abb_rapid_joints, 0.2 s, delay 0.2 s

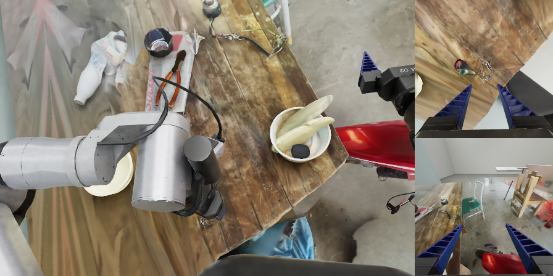R joints -25 -15 -9 -128 -16 71 -87, 542 -230 191, 96 12 -27, 13 -99 1, 103. L joints -83 66 -65 -131 93 89 27, 256 142 73, 0 0 -100, -39 -92 0, 62. Camera 144 -2 714, 38 20 -90, 8 -98 -18
T_ROB_R: MoveAbsJ [-24.7,-15.4,-9.0,-128.5,-16.3,70.6,-86.7], vmax, fine, tool0;
T_ROB_R: g_MoveTo 103.4;
T_ROB_L: MoveAbsJ [-83.0,65.6,-64.7,-130.5,92.9,89.1,26.6], vmax, fine, tool0;
T_ROB_L: g_MoveTo 61.9;

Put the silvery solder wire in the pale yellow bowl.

T_ROB_L: MoveAbsJ [-78.5,63.2,-69.4,-130.4,84.7,85.7,25.8], vmax, fine, tool0;
T_ROB_L: g_MoveTo 62.9;
